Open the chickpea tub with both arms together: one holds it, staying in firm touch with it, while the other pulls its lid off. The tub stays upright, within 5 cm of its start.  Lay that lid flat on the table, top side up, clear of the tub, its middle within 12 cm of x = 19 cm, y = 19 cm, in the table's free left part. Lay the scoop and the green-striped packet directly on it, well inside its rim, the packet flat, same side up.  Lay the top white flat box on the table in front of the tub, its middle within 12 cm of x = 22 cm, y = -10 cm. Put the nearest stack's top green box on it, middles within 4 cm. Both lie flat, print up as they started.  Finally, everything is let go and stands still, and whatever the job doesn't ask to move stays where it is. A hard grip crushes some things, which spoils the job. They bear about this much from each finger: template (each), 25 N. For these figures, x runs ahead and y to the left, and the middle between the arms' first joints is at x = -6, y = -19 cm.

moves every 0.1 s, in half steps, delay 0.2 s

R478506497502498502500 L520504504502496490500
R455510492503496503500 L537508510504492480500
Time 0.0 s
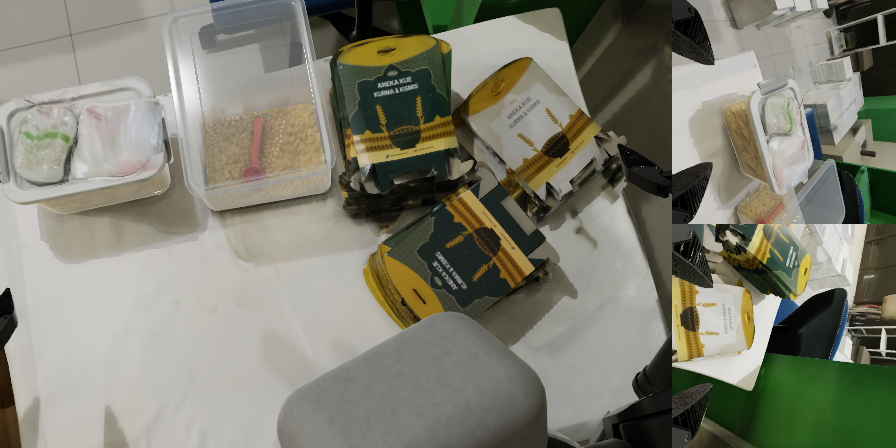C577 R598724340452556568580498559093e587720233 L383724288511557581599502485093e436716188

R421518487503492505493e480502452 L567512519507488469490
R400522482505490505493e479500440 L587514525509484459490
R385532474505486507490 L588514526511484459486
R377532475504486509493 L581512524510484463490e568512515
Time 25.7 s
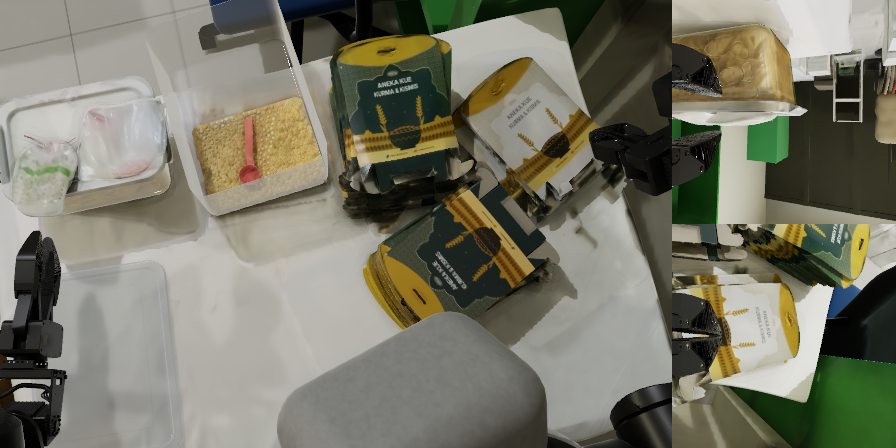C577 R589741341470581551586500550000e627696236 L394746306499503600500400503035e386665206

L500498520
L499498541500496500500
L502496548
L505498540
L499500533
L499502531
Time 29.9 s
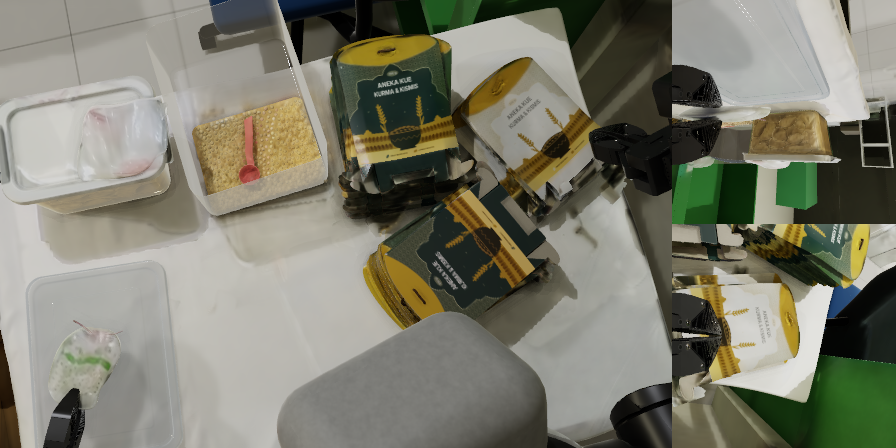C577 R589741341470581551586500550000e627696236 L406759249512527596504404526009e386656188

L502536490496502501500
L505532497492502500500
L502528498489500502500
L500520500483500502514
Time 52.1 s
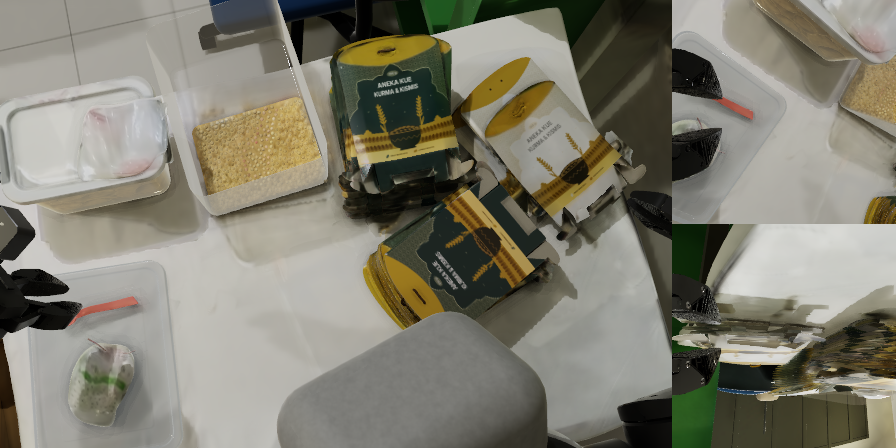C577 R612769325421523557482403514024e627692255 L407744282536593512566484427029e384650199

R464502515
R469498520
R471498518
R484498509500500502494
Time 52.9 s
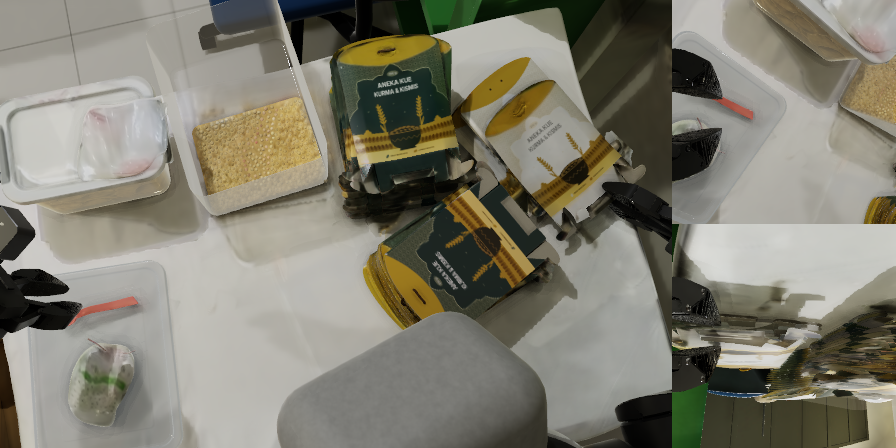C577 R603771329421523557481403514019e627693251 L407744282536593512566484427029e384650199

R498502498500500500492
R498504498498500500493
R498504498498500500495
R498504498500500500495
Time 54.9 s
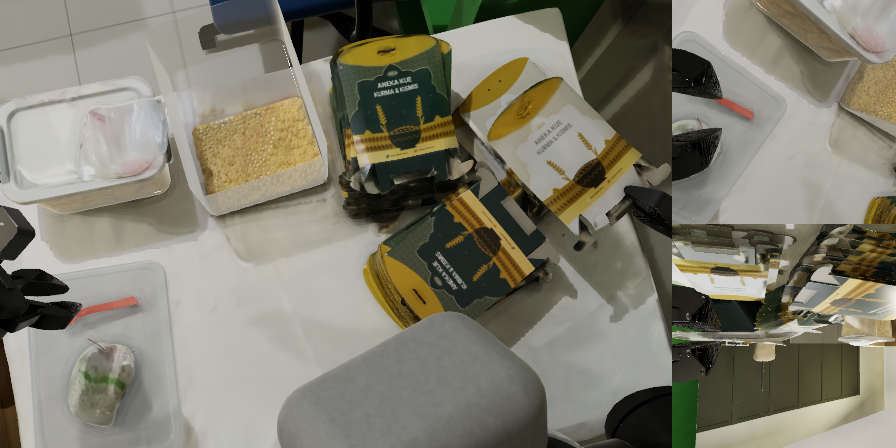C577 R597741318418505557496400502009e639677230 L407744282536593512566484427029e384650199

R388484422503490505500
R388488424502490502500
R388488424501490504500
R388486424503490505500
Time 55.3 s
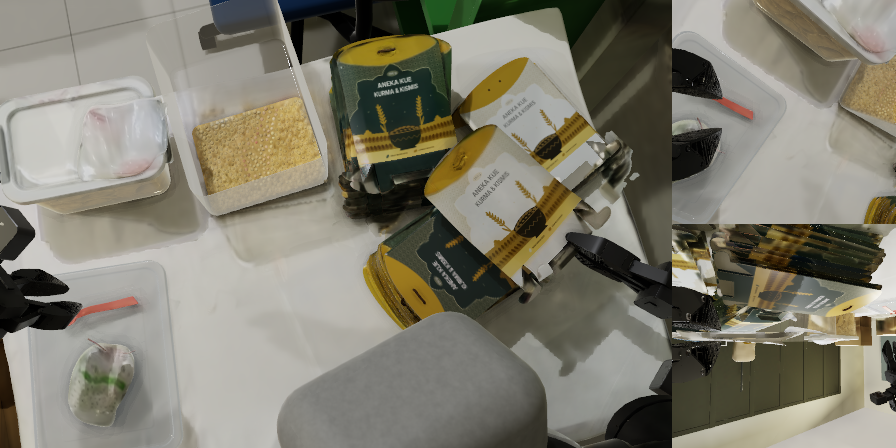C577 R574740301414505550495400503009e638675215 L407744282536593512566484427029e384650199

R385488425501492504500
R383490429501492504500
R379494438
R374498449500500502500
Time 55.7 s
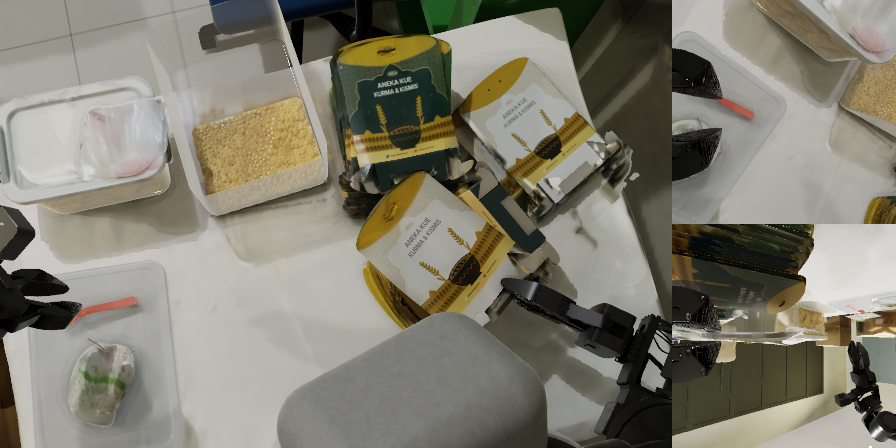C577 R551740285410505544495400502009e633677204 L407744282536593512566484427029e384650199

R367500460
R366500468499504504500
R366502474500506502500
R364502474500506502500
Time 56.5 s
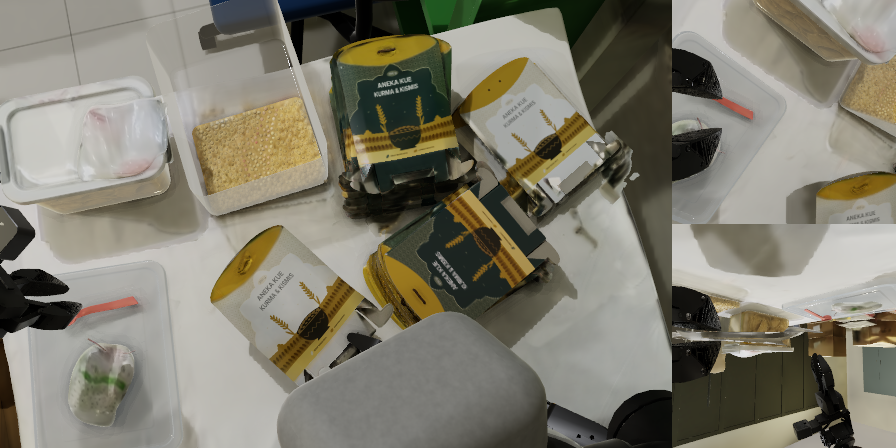C577 R499748268412511547490401505009e608694188 L407744282536593512566484427029e384650199

R489574506496502491504
R493548505497502497500e502522529
R497534505497500497500e514516530
R498532502497498493500
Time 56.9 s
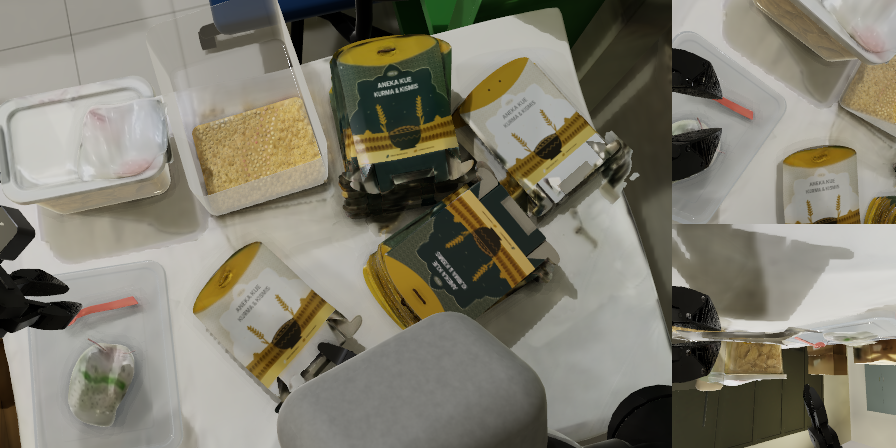C577 R491763267414518547484402509009e599701189 L407744282536593512566484427029e384650199

R499522504495500487514
R503522503490502481500
R501508504491502484507
R501506504491500486500e514500509
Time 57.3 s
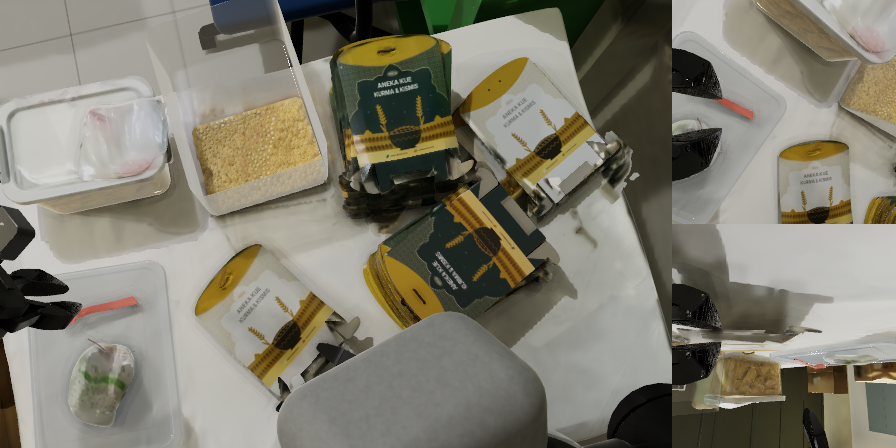C577 R491771266416528546475404513015e600702192 L407744282536593512566484427029e384650199

R499498506495500493500e515502514
R497492505
R497492505
R501494506
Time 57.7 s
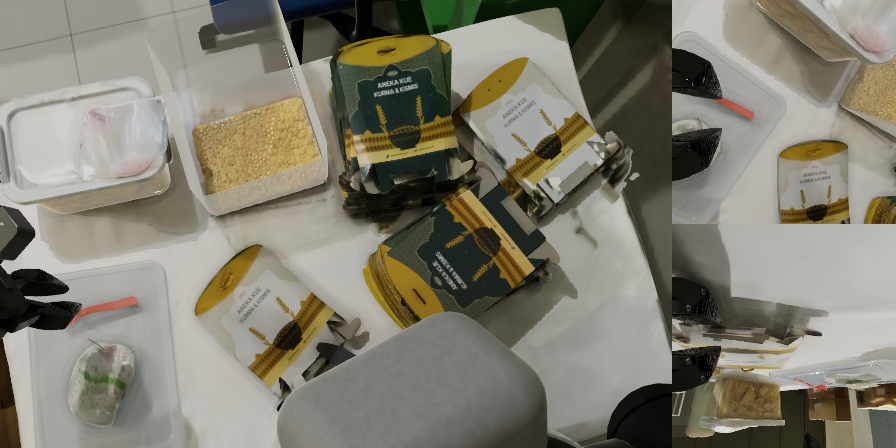C577 R491773266419539544466408519021e602702192 L407744282536593512566484427029e384650199

R501494506
R501496506
R501498504
hold
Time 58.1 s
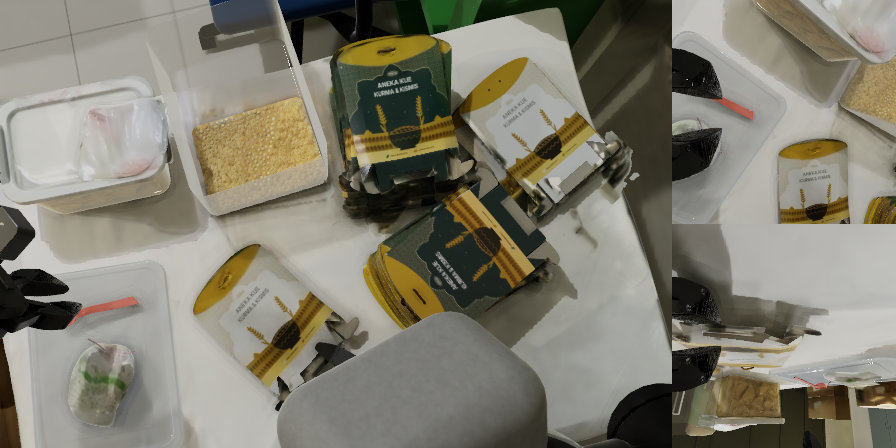C577 R491772266419538544466408518021e602702192 L407744282536593512566484427029e384650199

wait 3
R502498498500500500507 L520498504498492500500
R505496497500500500507 L539496511498486500500
R520496484500500502505 L563490520498482498500
R535498471 L572488524498476498500
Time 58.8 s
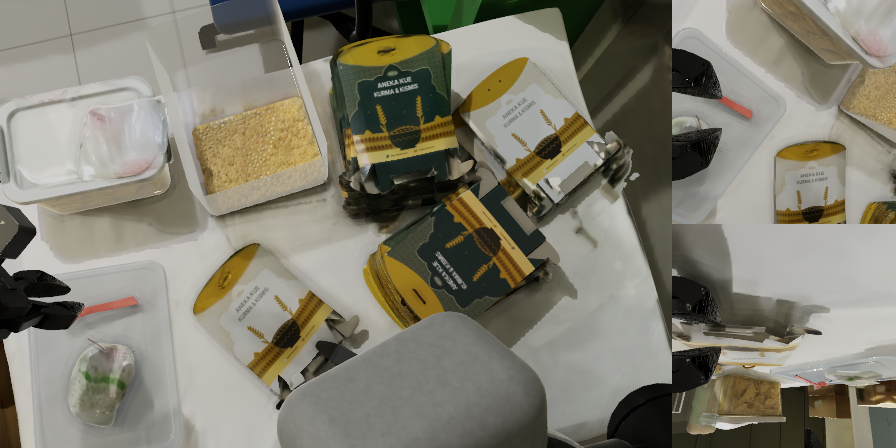C577 R491772267419538544467407518023e603701192 L409744282535593513570483430029e384650200

R548502459 L574488525498476500500
R551500456 L570488524498476500500
R536478465503496505500 L571488522498476500500
R524452477506494510500 L569492522498476500500
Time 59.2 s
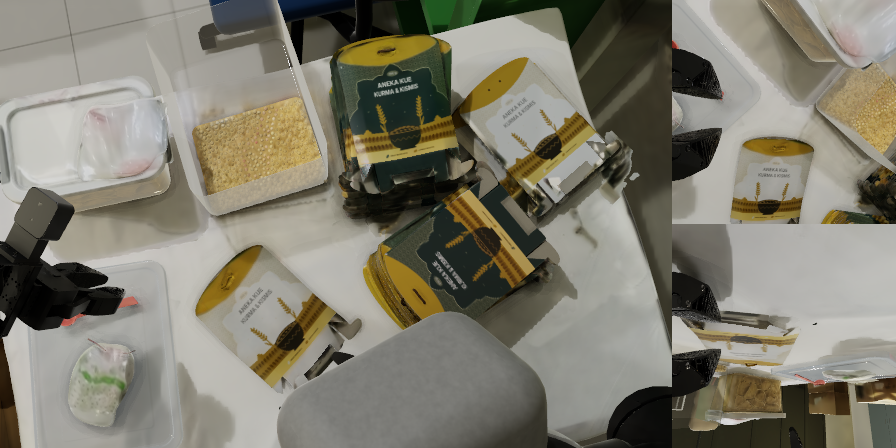C577 R499771262418537544468407518026e608697191 L423742287534592518581481445029e384649207

R518416504510490521500 L573494520496474499500
R516392522512488529500e562478544 L577494523496472499500
R545402539513492523500e567468550 L588492526497470497500
R569418540510496519500 L601492527495466497500
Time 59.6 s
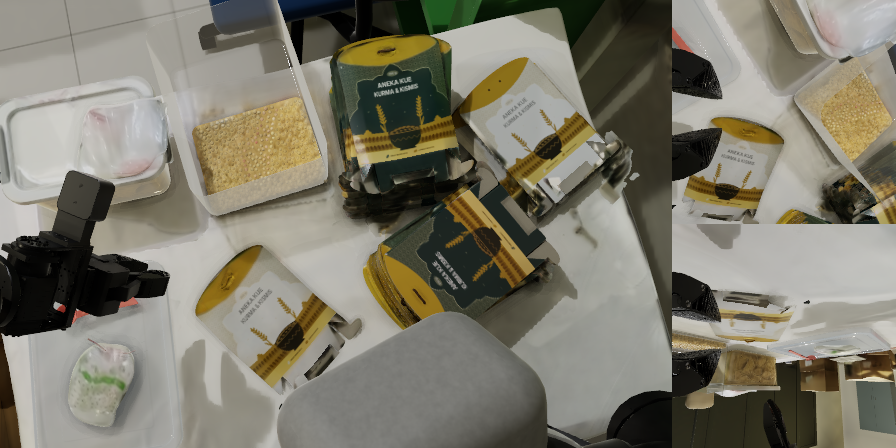C577 R504758259412524542479403512026e617689192 L438740292530593523591480464029e384648216

R596448538506502510500 L612496521495462497500
R613470535503506503500 L621496519495462497500
R623488527502508502500 L621500509493466496500e530504585
R627496520501508504500 L618502506495468497500e539506593
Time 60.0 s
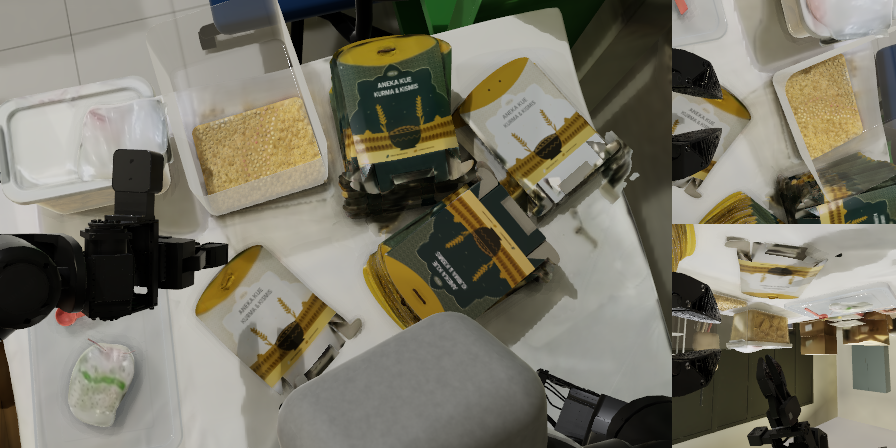C577 R519742269410510542492400505026e629680200 L458737299524593529597478492029e387650228

R629516508501510506500 L613504500494470499494
R629524500500510508500 L616504495495472497494
R622536494500508510500 L622506494495472497489
R614540495500508510500 L625506493495472497489
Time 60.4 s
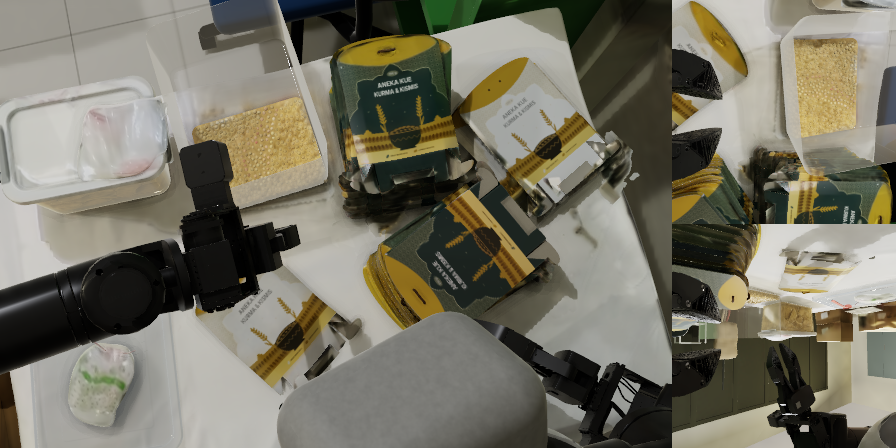C577 R545740273413502549499400502026e636670204 L480737303517593532595476519027e396653246

R570560497499506506500 L631508490495470497489
R529578498 L635508493495468495490
R506566499 L626508493495472495492e642524581
R500552500 L610506494497476497494e636506563
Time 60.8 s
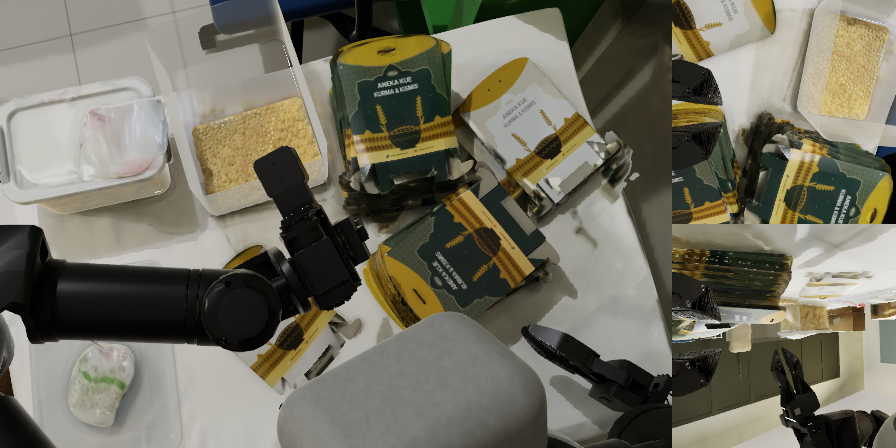C577 R564750272415497553505400502026e636673206 L504738303510594533587476543014e416661265

R498528500 L576502499498484500495
R498510500 L554504496498488500495
L525504497498492500500
R499502496 L513502497e515492505
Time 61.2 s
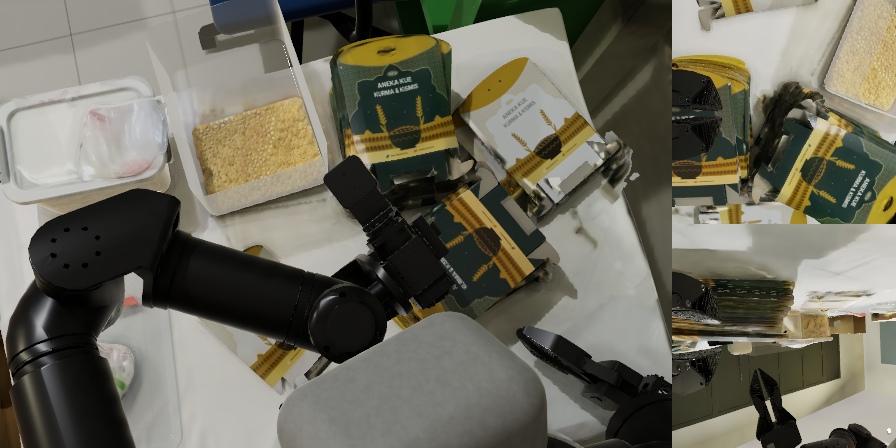C577 R564758272415497553505400502026e633681208 L523738303506595532578475557002e438665277

R499502496 Le503490503
R499502496
hold
hold
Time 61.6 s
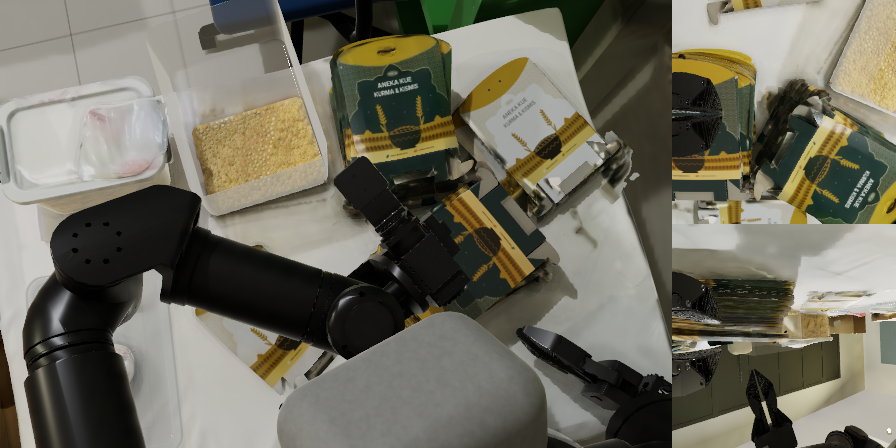C577 R564758272415497553505400502026e633681208 L525739303506595531577475559000e442665278

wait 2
L494516507
L487532513
L480548518
L479554520
L482546515
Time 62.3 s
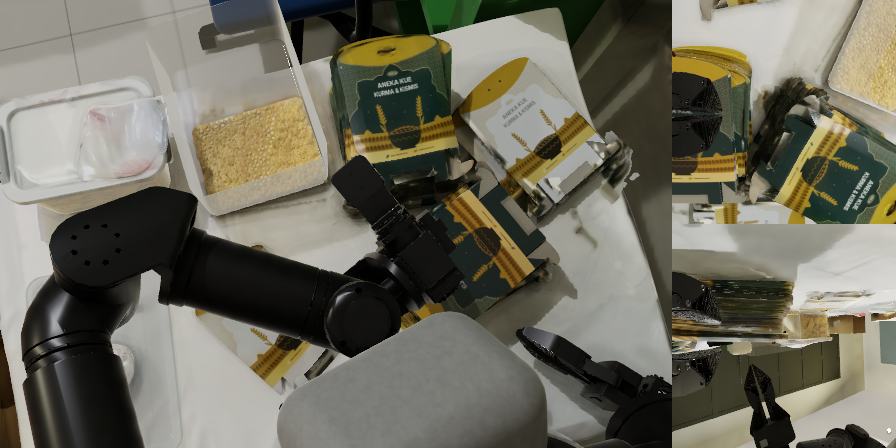C577 R564758272415497553505400502026e633681208 L524742305507594532577475559000e441666277

L486538509
L491528502
L494524499
L504514493
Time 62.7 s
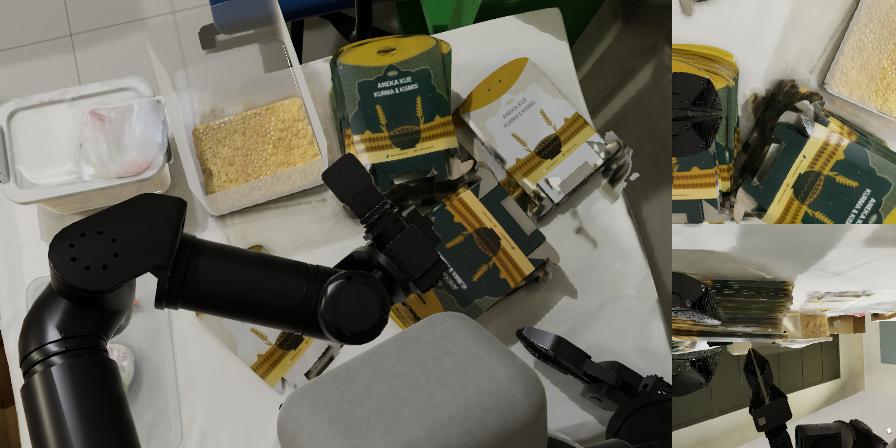C577 R564758272415497553505400502026e633681208 L521751308506595532577475559000e439670276

L509508488
L514504483
L513504478
L515504477
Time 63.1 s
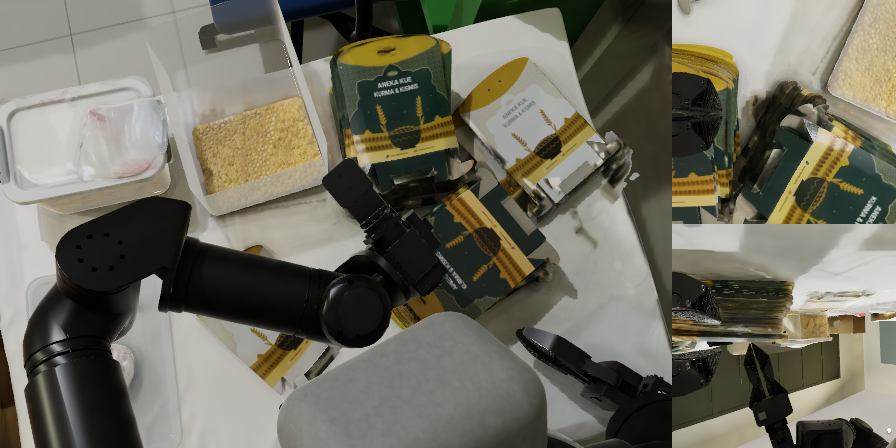C577 R564758272415497553505400502026e633681208 L522753307506595532577475559000e440671275

L515504477
L510502484
L504502493
hold
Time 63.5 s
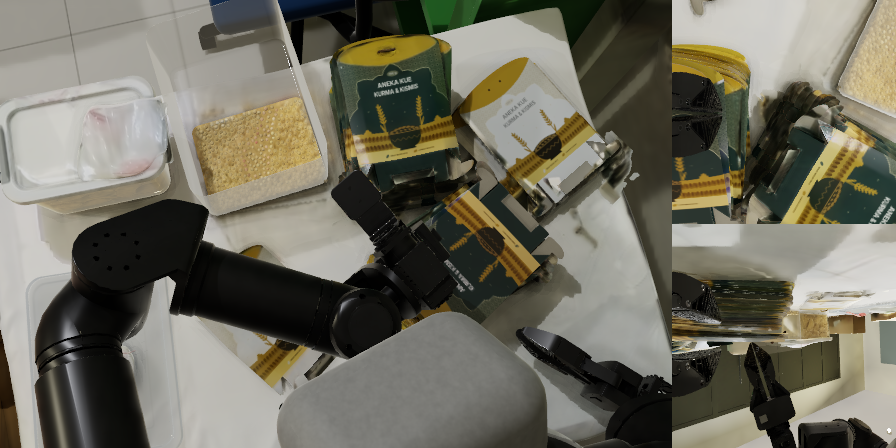C577 R564758272415497553505400502026e633681208 L524753303506595532577475559000e443672276

hold
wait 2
L504502493
L509502488
L514502483
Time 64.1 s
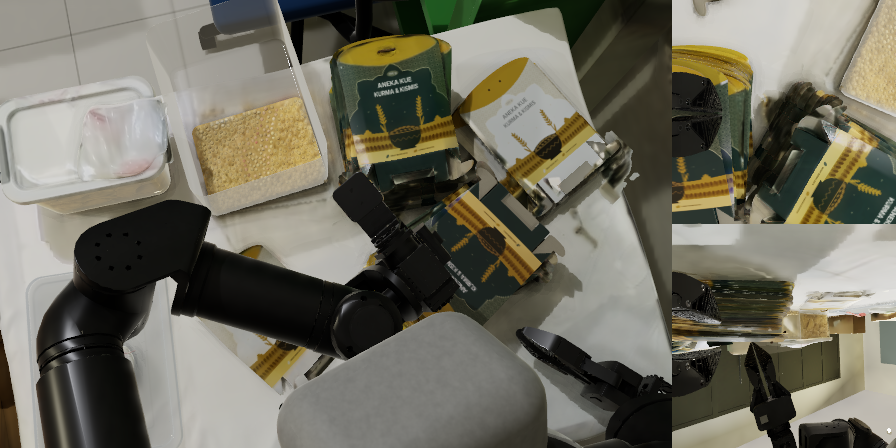C577 R564758272415497553505400502026e633681208 L525754303506595532577475559000e443672276

L515502481
L515502481
L515502481
L509500488
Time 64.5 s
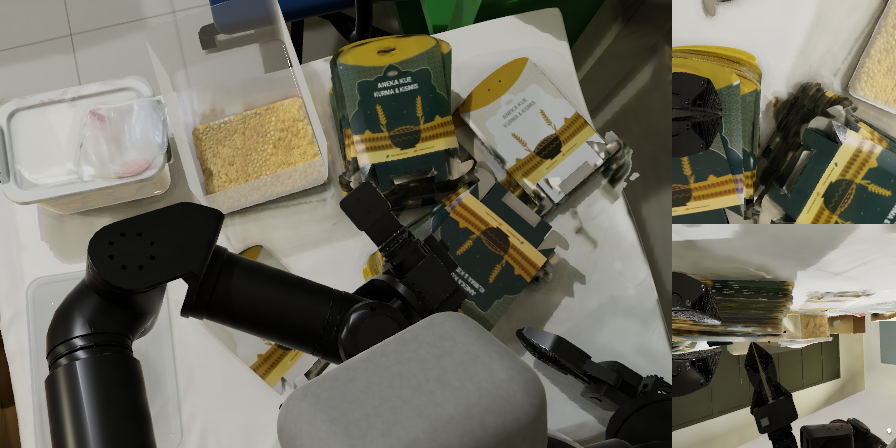C577 R564758272415497553505400502027e633681208 L527754300506595532577475559000e446673276

L503500495
hold
hold
R486498509 L496482499
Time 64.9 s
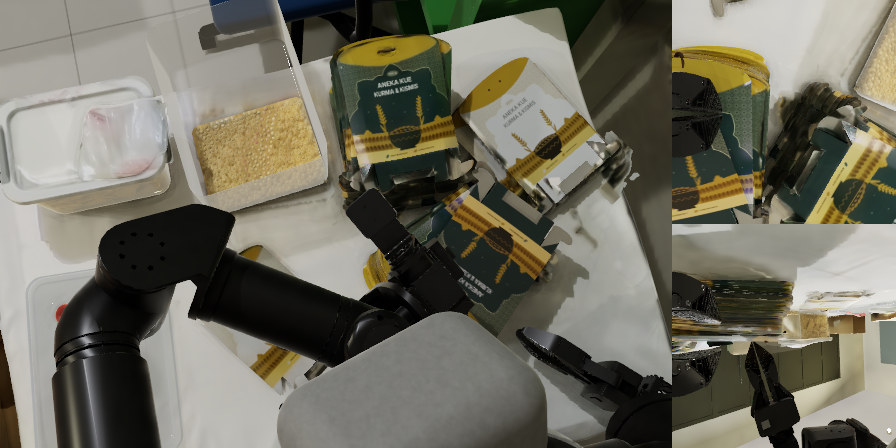C577 R564758272415497553505400502027e633681208 L528754298506595532577475559000e448673276

R474498517502498500500 L494462501
R467494521 L468436515
R466494523 L443422524
R469494520 L405438514505502495509
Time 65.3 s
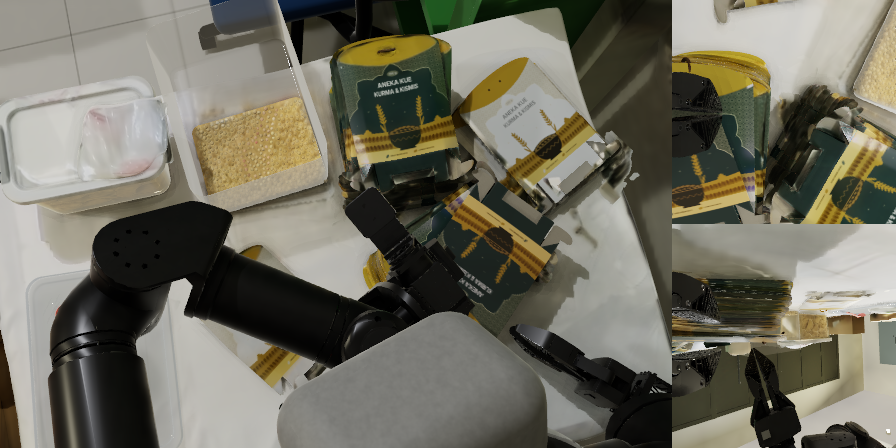C577 R561758274415497552505400502027e632682208 L527749297506595531577476559000e444671276

R471494520 L382460498508506492509
R483496513500500502494 L361484481506506493515e341458424
R492496507502500502494 L360490477508506493512e343456393
R500498502502500500489 L356494474508504493517
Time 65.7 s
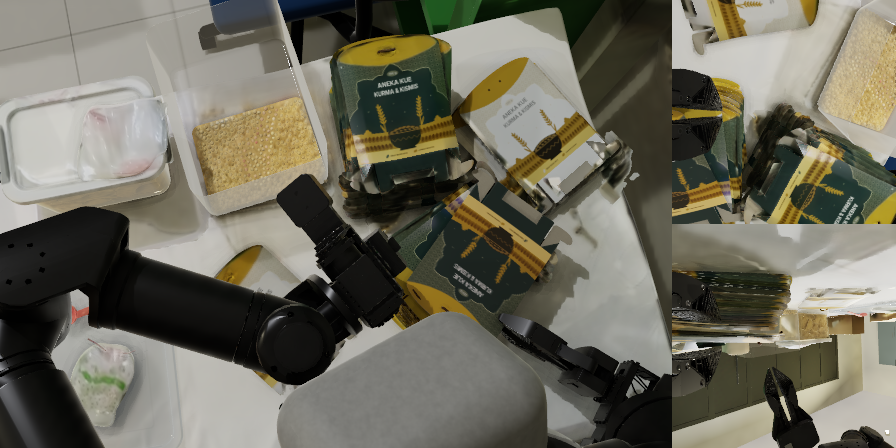C577 R556758277415497552505400502026e631685208 L507739298511593534578471555006e422663268

R500500502500502500489 L357496472506504491512
R500500502500502500490 L358496475506504491516
R502500502500500500492 L359494479508502493511
R502498502500500500493 L365494482508500493515
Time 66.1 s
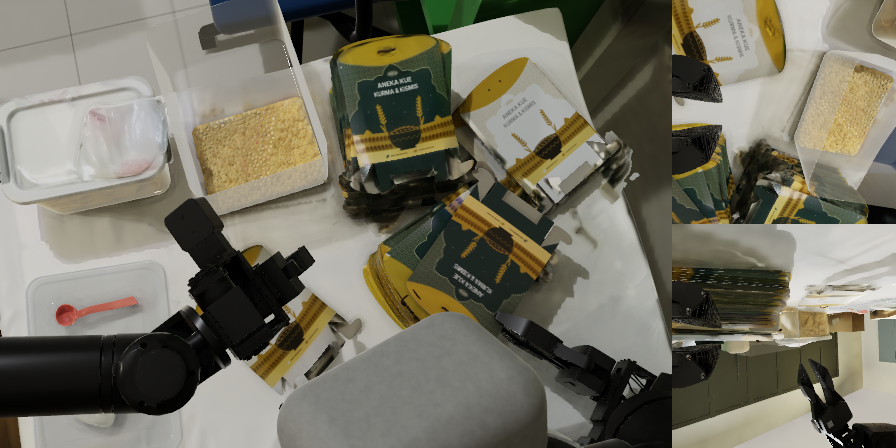C577 R555758277415496552506400502014e631685208 L480738293519591538579463548024e393655240

R500498502500500500495 L366496485506500491511
R500500502500500500495 L362494486508502492516
L357494487510500494512
L363492488508500493515
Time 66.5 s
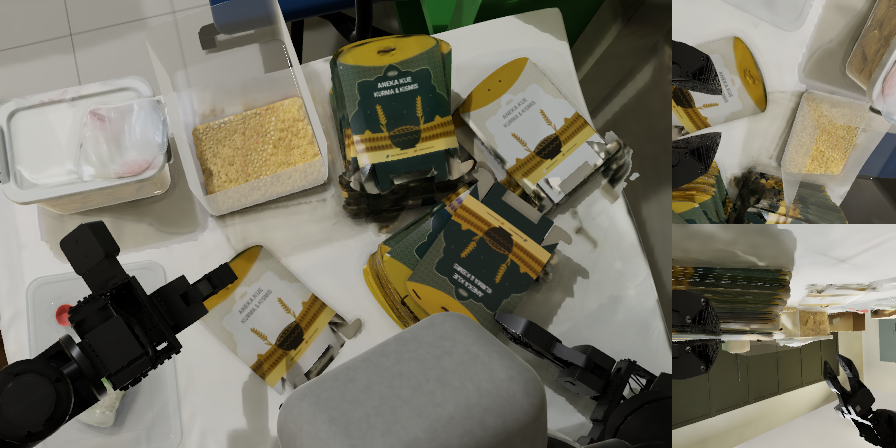C577 R555758277415496552506400502005e631685208 L455738287527587540579456542040e384652202

L370492487508500493510
R500500500500500500504 L398492496507500495510
L427494496505498497506
L465494500
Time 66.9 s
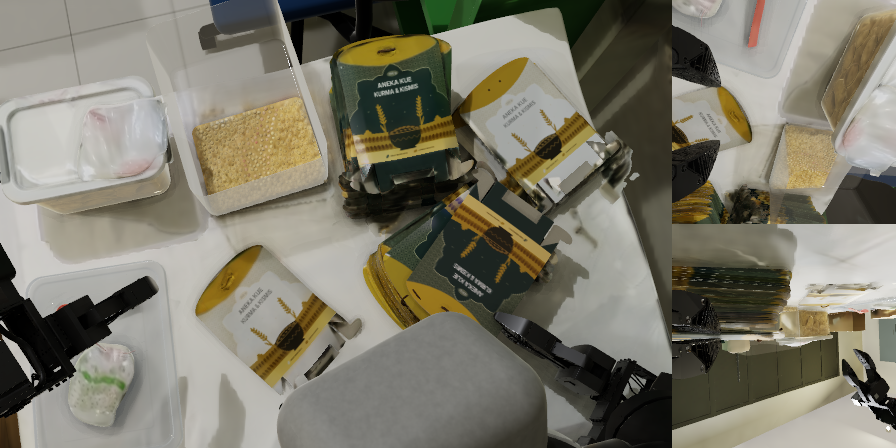C577 R555758278415496552506400502004e631685208 L430737283533584543578450538055e388654182

L485496503
L500494502
L502494502
L500496502
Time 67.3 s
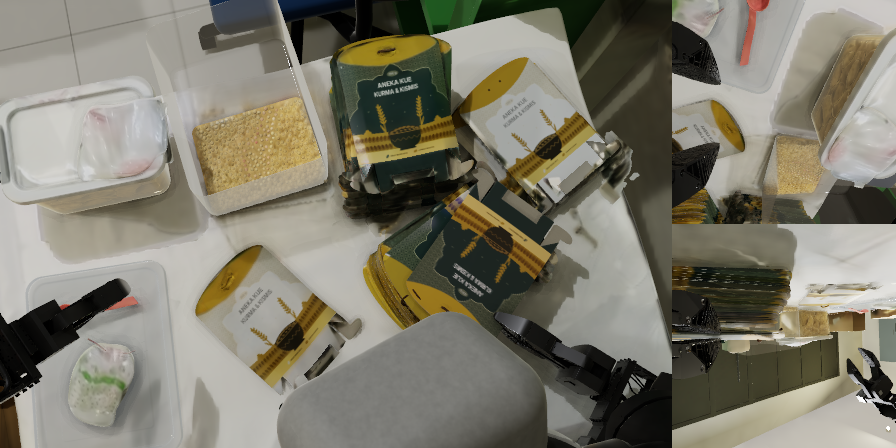C577 R555758278415496552506400502004e631685208 L423737283533583544577449538059e389654180

hold
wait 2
R500488500500500490500
R500474500498500479500
R501442496501500488500
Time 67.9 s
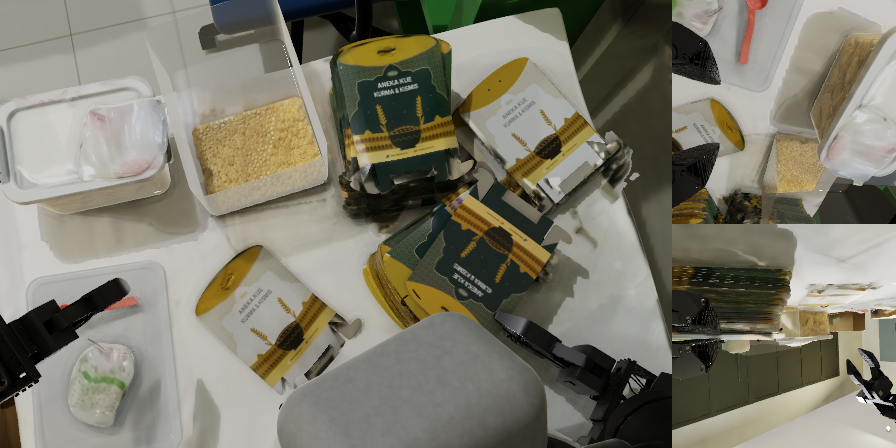C577 R555757278415497552505400502004e631684208 L424736283534583545577448537059e389654180

R501416494504500501500
R501422496503500505500
R500438498503500505500
R500466498
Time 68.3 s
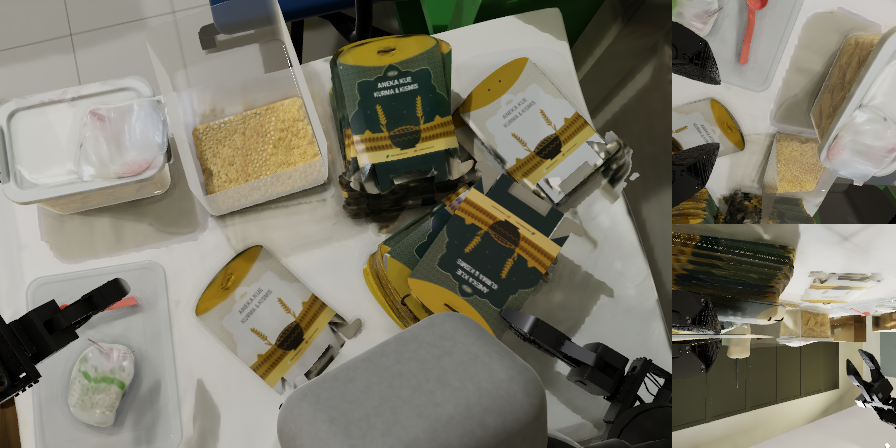C577 R555745278415501553499400501004e636672206 L424736283534583545577448537059e389654180

R500488500
hold
R500496500
hold
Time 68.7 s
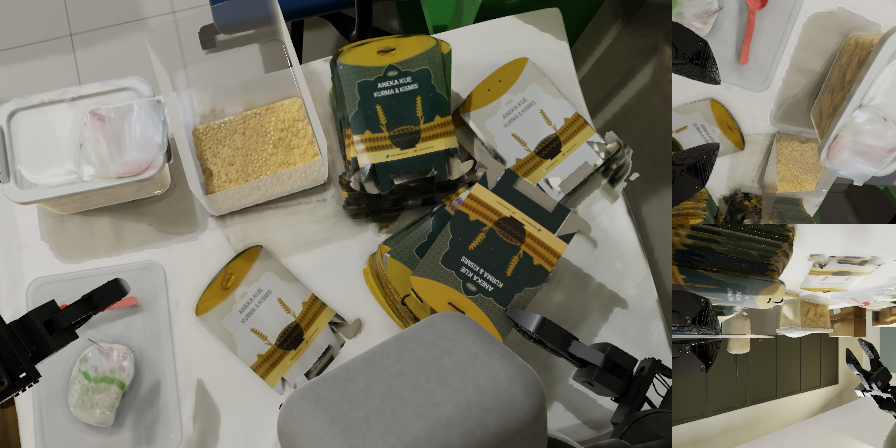C577 R555740277415500552500400500004e637668205 L424736283534583545577448537059e389654180

R500496500
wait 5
R475500494
R450502487500498500500
R413500477
R393500474500498500500
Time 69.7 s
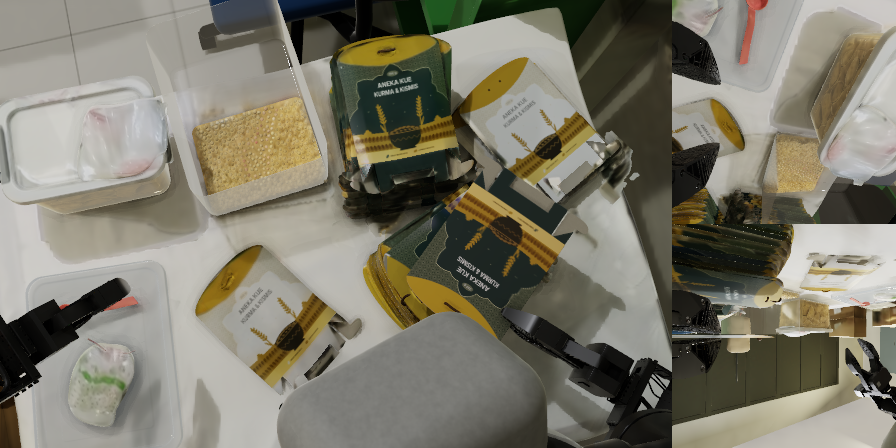C577 R552740277415500552500400500004e636669204 L424736283534583545577448537059e389654180

R376496468500496502500
R372498467
R368496467499498504500
R368496468
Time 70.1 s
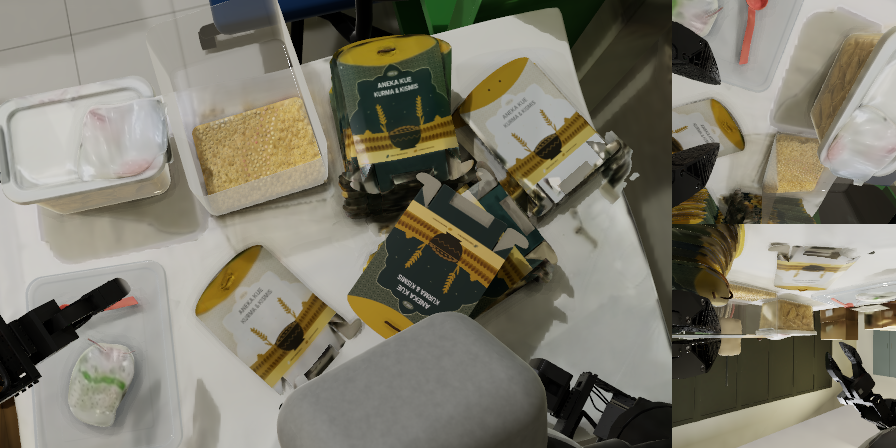C577 R530741271414501550498400500004e630677198 L424736283534583545577448537059e389654180

R367496470500498502500
R368496468
R373512474498496500500
R378536477497496497500
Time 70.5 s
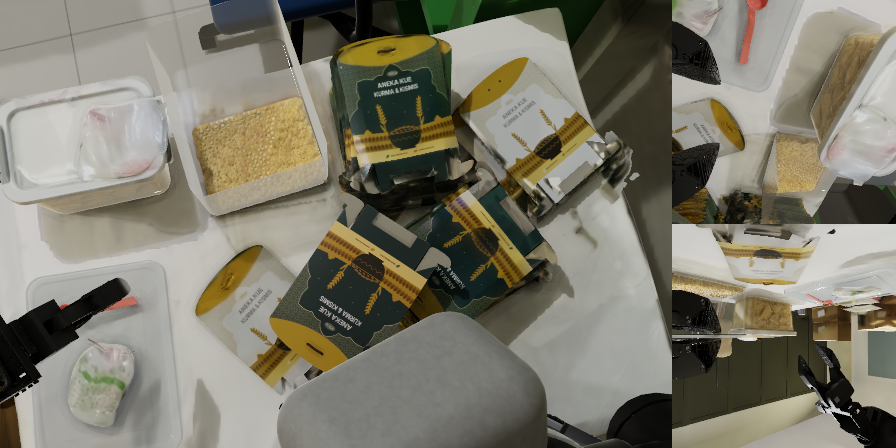C577 R504742264413502549498400500004e617689191 L424736283534583545577448537059e389654180

R402566488493498492500
R423588497490500488500
R448582505494500489500e457546529
R462564504496500491500e476536536
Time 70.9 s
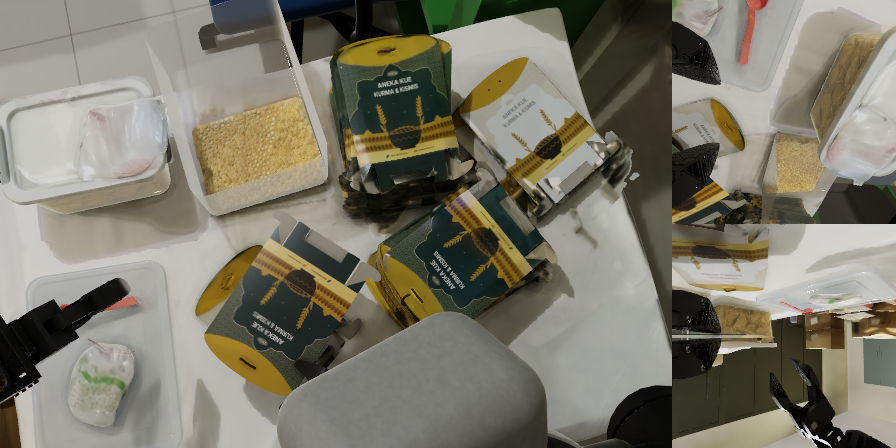C577 R482752260412508548493400504004e601700189 L424736283534583545577448537059e389654180

R478552499496498491500
R488542497495498493500
R496530501494498489514
R496522499491500484500
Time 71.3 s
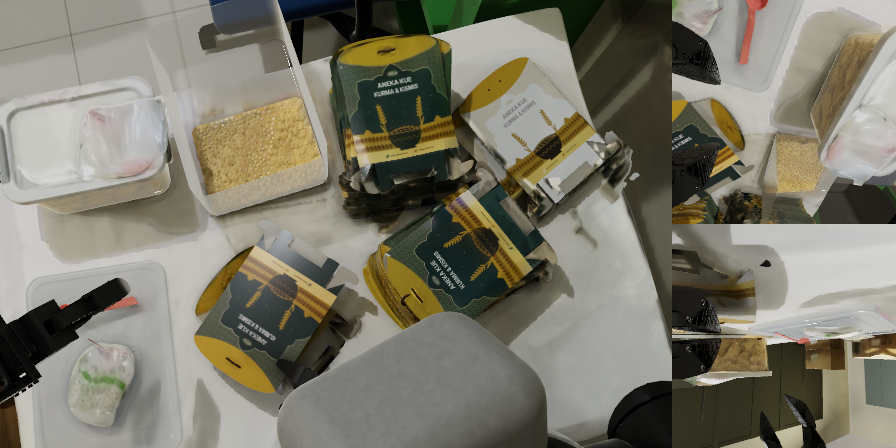C577 R476764261413515547486401507004e596706194 L424736283534583545577448537059e389654180

R496508499490500481505e514500509
R498508498486500479500e518500512
R495502497490498481504
R494500499491498486500
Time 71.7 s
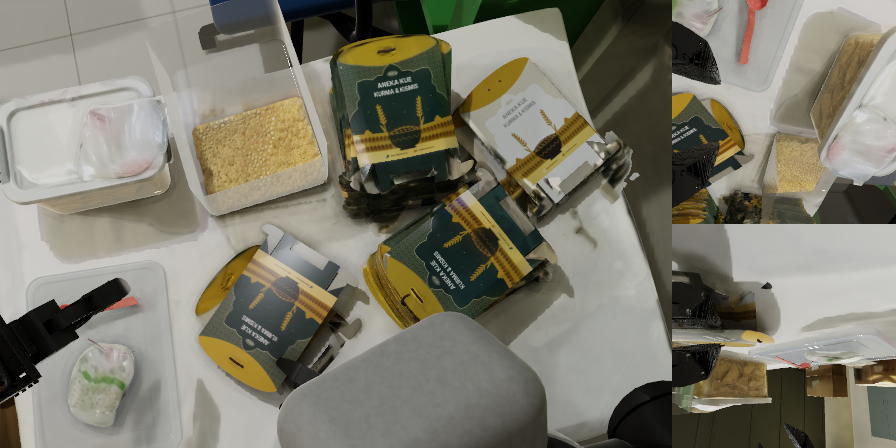C577 R476770261417531546473405515014e596706194 L424736283534583545577448537059e389654180

R496500499495498493500
R496496499
hold
hold
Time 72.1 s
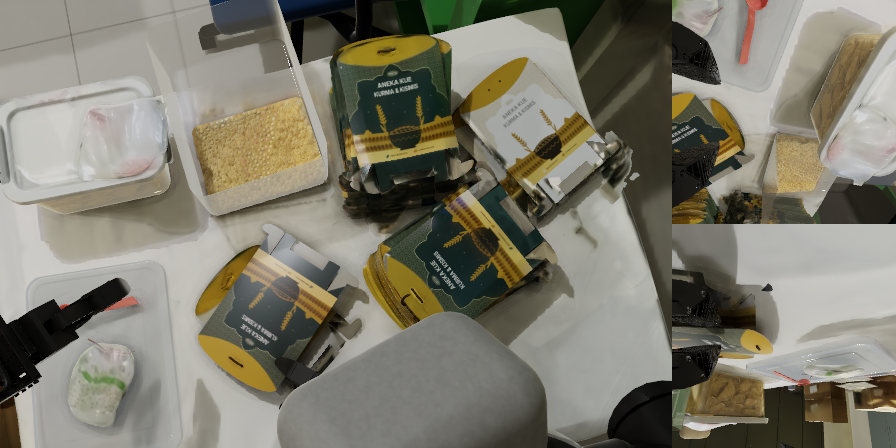C577 R476770261419540544465408519018e597706195 L424736283534583545577448537059e389654180

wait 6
R500498500
R502496498
R521496488
R538500478
R549502474
R550496476
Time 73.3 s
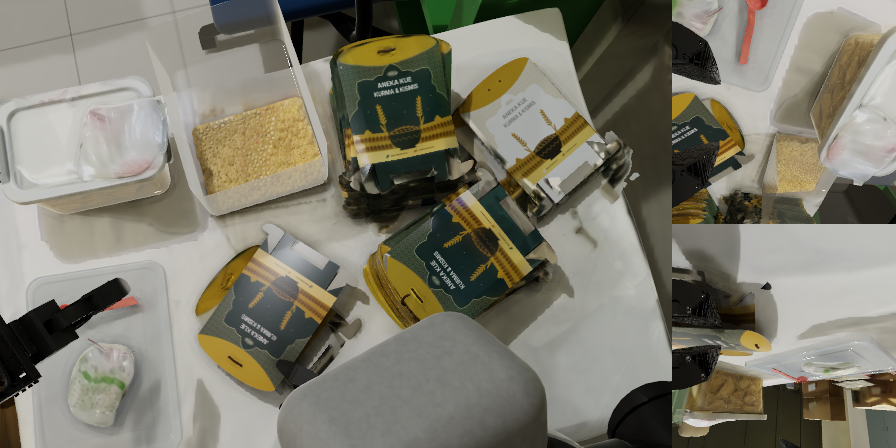C577 R478769259419540543465408519018e599705195 L424736283534583545577448537059e389654180

R533462489506498511510e549476511
R516430502510494521510e548482523
R507416516511490523523
R506410526513488525518
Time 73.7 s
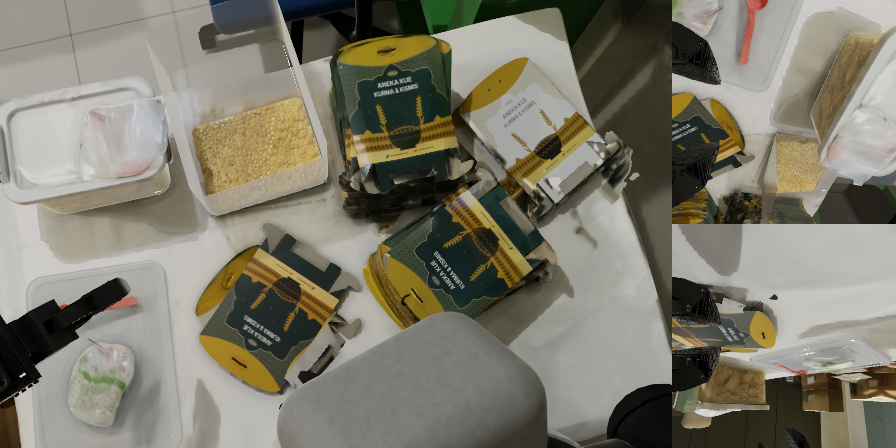C577 R485764256416534543470406516023e608700195 L424736283534583545577448537059e389654180

R508432526512490519519
R507454522508494512511
R504478511503496507506
R503494505
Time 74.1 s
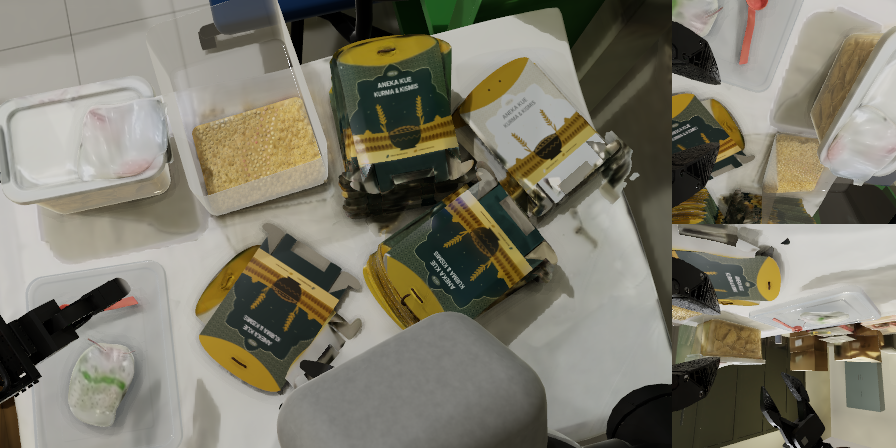C577 R486748260409517538484402507045e615698201 L424736283534583545577448537059e389654180

hold
hold
hold
hold
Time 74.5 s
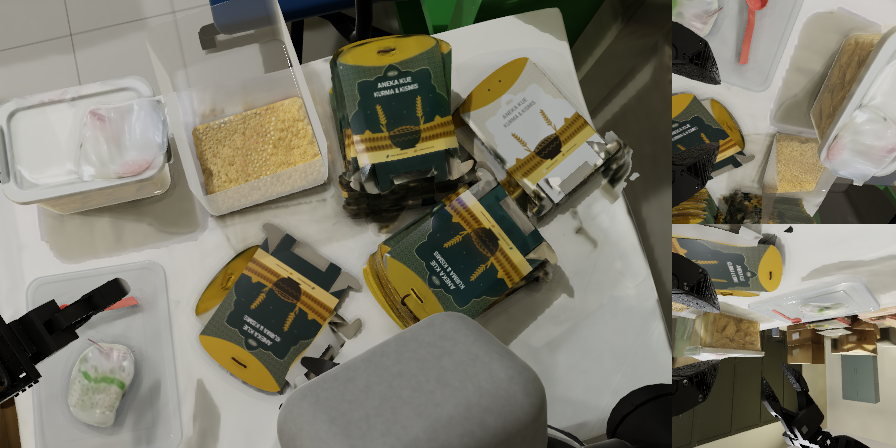C577 R486746260408515537486401506049e616698202 L424736283534583545577448537059e389654180

hold
hold
hold
hold
